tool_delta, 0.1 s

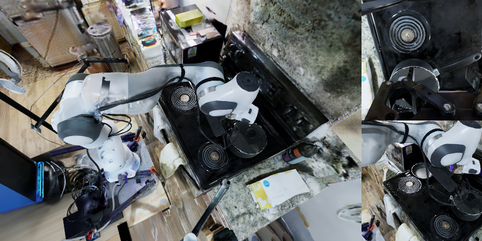R 197 712 346, 2 100 8, -34 -6 94, 88. Camera 1045, 0 89 46, 100 0 0

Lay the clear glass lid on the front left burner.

R453484506501501498500
